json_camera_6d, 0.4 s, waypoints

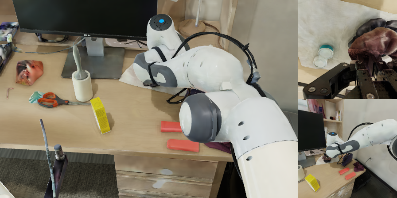R 39 -113 1353, 2 35 94, -100 -6 4, 14. Camera 936, 0 -70 -71
{"arm": {"position": [0.039, -0.113, 1.353], "rotation": [-0.073, 0.934, -0.350, -0.997, -0.063, 0.041], "gripper": 0.014}}

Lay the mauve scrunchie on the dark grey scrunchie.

{"arm": {"position": [0.041, -0.107, 1.358], "rotation": [-0.068, 0.928, -0.365, -0.998, -0.061, 0.029], "gripper": 0.000}}
